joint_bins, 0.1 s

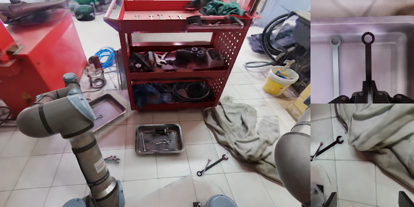R joints -143 -99 -87 -103 103 -56, 223 -717 271, 0 38 -93, 0 -93 -38, 88. L joints -64 -123 -85 -64 94 -105, 655 491 74, -5 6 -100, 76 66 0, 9. Camera -106 -15 959, 69 -3 -73, -3 -100 1

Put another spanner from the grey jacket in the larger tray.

128 128 128 128 128 128 255 128 127 127 130 127 128 1
